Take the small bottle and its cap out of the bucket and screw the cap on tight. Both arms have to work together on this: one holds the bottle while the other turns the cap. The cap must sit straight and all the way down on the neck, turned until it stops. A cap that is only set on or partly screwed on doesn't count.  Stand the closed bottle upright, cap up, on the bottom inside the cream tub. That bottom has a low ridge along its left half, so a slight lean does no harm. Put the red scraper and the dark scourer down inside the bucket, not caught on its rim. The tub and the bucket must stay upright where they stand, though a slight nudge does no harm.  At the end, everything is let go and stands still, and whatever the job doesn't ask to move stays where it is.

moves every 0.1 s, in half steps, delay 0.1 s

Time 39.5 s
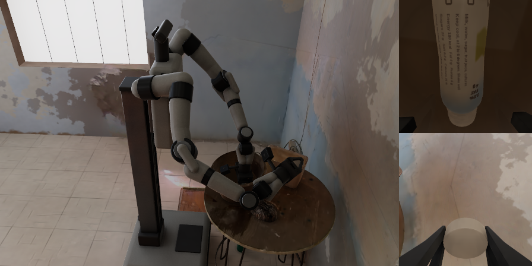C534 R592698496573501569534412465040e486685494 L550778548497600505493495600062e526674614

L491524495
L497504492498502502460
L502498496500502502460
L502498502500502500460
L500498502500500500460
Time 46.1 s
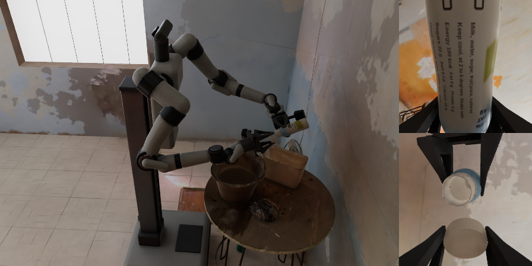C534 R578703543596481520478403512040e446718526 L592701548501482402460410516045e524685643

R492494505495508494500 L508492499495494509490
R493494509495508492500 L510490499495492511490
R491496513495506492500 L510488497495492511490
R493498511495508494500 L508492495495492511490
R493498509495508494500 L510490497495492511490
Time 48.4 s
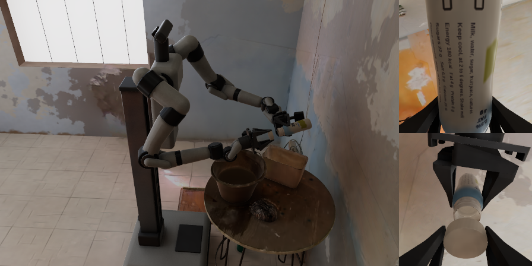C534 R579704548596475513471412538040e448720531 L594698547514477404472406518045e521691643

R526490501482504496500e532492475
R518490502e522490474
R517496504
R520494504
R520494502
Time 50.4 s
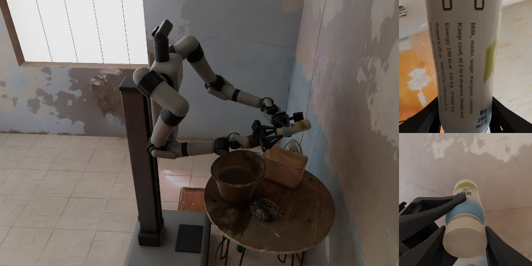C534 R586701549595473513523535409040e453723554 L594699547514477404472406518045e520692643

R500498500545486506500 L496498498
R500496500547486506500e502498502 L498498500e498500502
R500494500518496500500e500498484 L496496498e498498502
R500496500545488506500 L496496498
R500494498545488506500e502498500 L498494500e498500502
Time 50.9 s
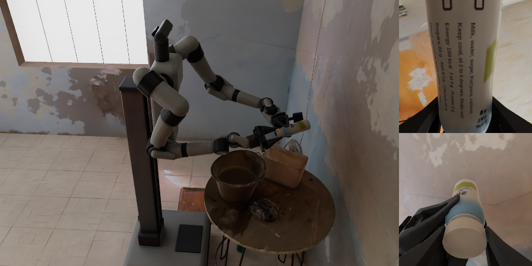C534 R586702549596474514528562426040e453723553 L594700547515478404472406518045e520692643

R500492500516496500500e500498484 L498496500e498500502
R500496498545488504500 L496496500
R502494498545488504500e504498502 Le498500502
R502492498518496500500e502498484 Le498500502
R502498496547488507500
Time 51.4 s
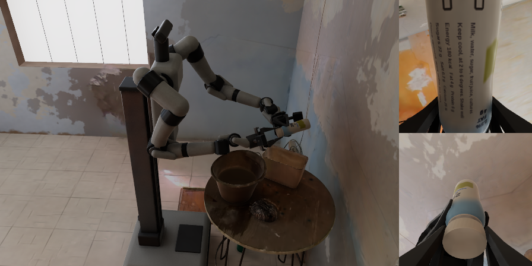C534 R586702549595473514530580447040e454723554 L594699547514477404472406518045e520692644

R502498498545488506500e506498501 Le498500502
R502494498561484506500
R502496496547488506500e506498503 Le498500504
R502492498518496500500e500498484 Le498500502
R500496498545488506500 L498498502
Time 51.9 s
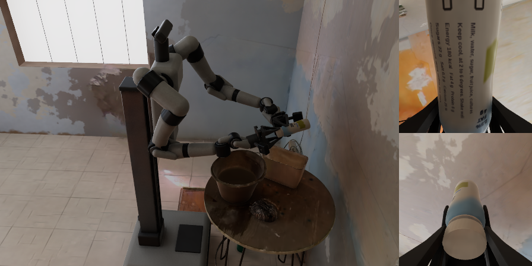C534 R586702549595473514529595485040e455723554 L593699547514477404472406518045e520692644

R502496496547488506500e506498501 Le498500504
R502494498520496500500e503498486 Le500498502
R504496496547490506500 L500496500
R504498496545488506500e506498497 L500496500e500498500
R502496498563484508500 L500496500
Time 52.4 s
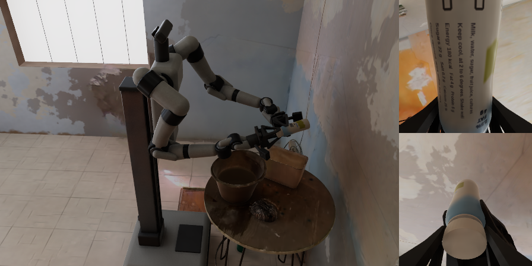C534 R586702549595473514523595522041e455724553 L593699547514477404472406518045e519692644

R502498498545488506500
R502496498518496502500
R502496498
R502496496
R502496496
R502496498
R502496498
R502498498
R500498498502500500490 L500498500500500500520
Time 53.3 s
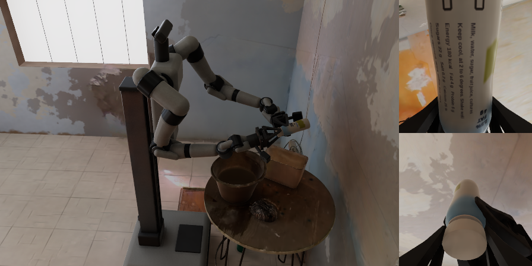C534 R586702549595474514518588544040e457723555 L593699547514477404472406518045e519692644

L500498500500500500520
L500498500500500500519
hold
hold
hold
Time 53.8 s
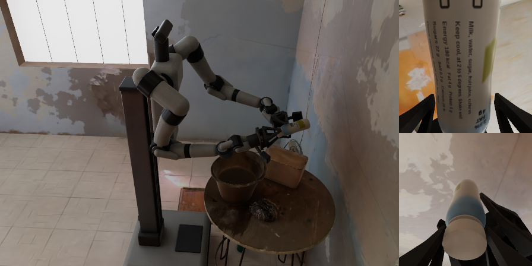C534 R586702549595474514518588545039e457723555 L593699547514477404472406518063e519692645

hold
R500498500471508495490 L497508528502500500500
R500498500443516491490 L493516557504500502500
R500498502431520491490 L491526575506500501500
R500494500453512493490 L498518559
R499490506437514490490 L503520546518502502500
R500490502404526485490 L504528544534504503500
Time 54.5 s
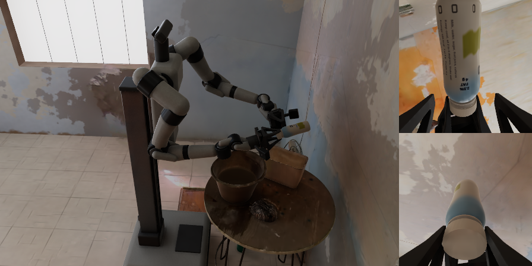C534 R586704548596475513525597500039e455723550 L591703559514482403473405514064e517691652

R499490506392528482490 L510524545542504502500
R499492506392526482490 L512522543542504502500
R499490506392526482490 L510524539540504502500
R501492508392526484490 L510528539540506502500
R501500506392528486490 L512532543543504504500
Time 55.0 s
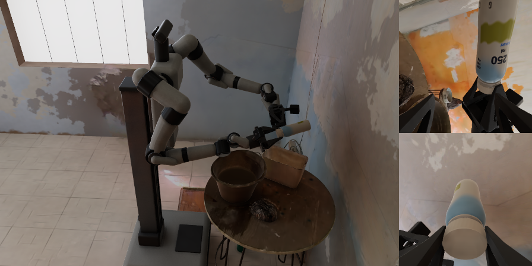C534 R586702547595473513525549416039e453722539 L593709568509514401475405484064e520682657

R500498504390528485490 L512528541542504502500e520466496
R501496506390528485490 L512526539542506502500e519466490
R501494506392528484490e510490475 L514528541542504502500
R509500511428508501490e505496489 L514522537540504500500
R517506512466494519490 L509522535540506500500
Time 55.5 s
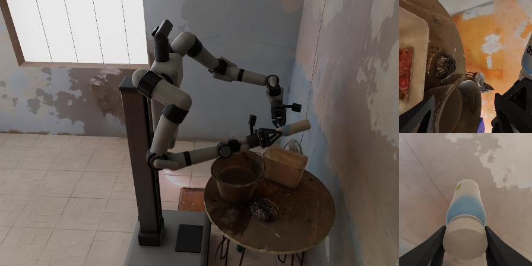C534 R587703549596477515503453412039e457719527 L596719580505552415477418448064e525673655

R520498516476488524490 L506528538540506500500
R520496518474486525490 L502524536540508496500
R520500518474486527490 L491518533537512488495
R520502518474486527490 L483516532536514482495
R520500520474486525490 L473514529530518477491
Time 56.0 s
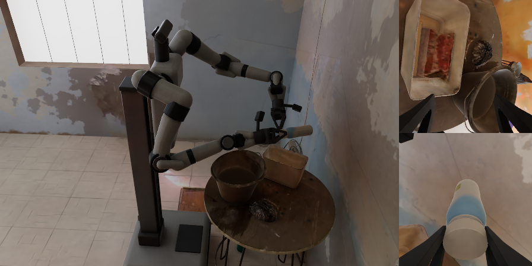C534 R592705552596506528525440424039e462716520 L593726587501577437467440427059e527666655

R520500520474486525490 L475510531525518471494e479474548
R520498518474486525490 L471510529523518470491e475470551
R520496516476486524490 L467506529521518470494
R519496514474486525490e562448452 L472498527519518468491
R519500514474486527490e566440455 L468504527521518470494
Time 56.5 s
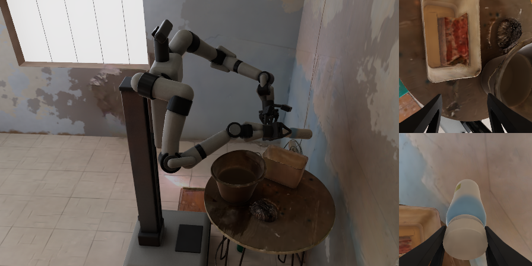C534 R596707557588531535547436439039e472709512 L585728591511586449444463426047e522663665

R521502512474486527490 L464510526521518470490
R521502512474486527490 L466508525519520470493
R521500512474486527490 L464510526519520472491
R523496508474488525490 L464510524519518470494
R525496508474488525490 L479504514510510481500
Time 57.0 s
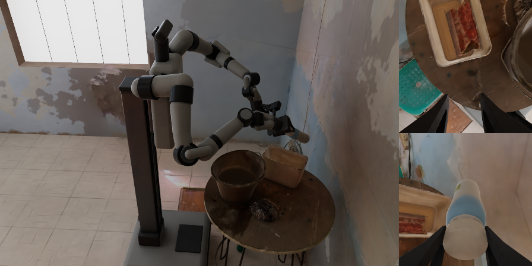C534 R601709561570562535571441462039e490693505 L575730597528588462424497436031e515659673

R523498510474488525490 L495502509504502496500e496484504
R523494510476488524490 L504496504e502486498
R523492512476488524490 L506494503
R525494512474488525490 L506494499
R523494514474488525490 L506494499
